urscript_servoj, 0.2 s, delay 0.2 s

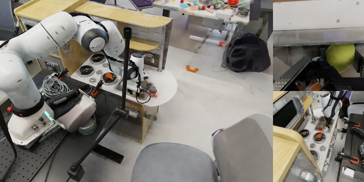R joints -28 70 2 -90 -12 154 -15, 530 -256 -52, -14 0 -99, -1 100 0, 42. Camera -279 -679 994, 61 31 -73, 46 -89 1
servoj([-0.4817, 1.2303, 0.0354, -1.5628, -0.2170, 2.6841, -0.2652])
rq_move(133)

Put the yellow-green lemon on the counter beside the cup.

servoj([-0.4909, 1.0472, 0.0482, -1.7101, -0.2158, 2.6478, -0.2659])
rq_move(248)
